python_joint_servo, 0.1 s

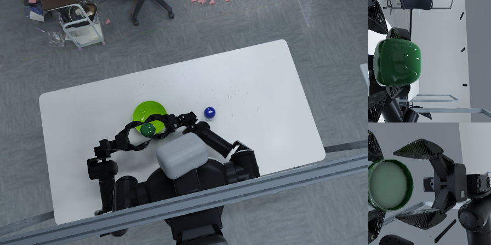R joints -9 -14 42 -89 138 22 -66, 284 128 307, -14 84 53, -99 -16 1, 70. L joints 26 24 14 -120 34 1 -79, 284 125 273, 17 -98 12, -99 -17 0, 86. Camera 53 -3 1477, 19 -4 -98, -23 -97 0
right.servo_j([-0.158, -0.250, 0.735, -1.552, 2.400, 0.387, -1.155])
right.gripper.move(0.070)
left.servo_j([0.454, 0.426, 0.249, -2.090, 0.589, 0.020, -1.377])
left.gripper.move(0.086)

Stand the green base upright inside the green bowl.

right.gripper.move(0.045)
left.servo_j([0.442, 0.410, 0.232, -2.054, 0.592, 0.001, -1.391])
left.gripper.move(0.082)
